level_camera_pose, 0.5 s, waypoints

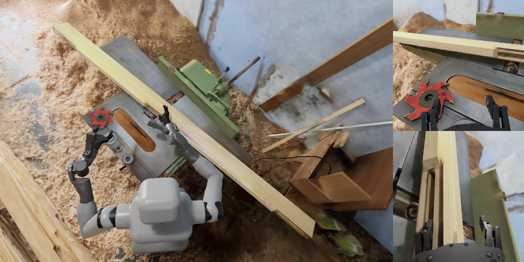R -28 1236 624, -34 32 88, 33 -84 43, 72. L -346 1180 445, 22 26 94, 97 1 -23, 72. Camera 1329, 15 92 37, 99 -16 0
R493809406466532588533416543072 L413795361522526594597501477072

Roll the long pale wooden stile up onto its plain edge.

R496801411462536585543426551072
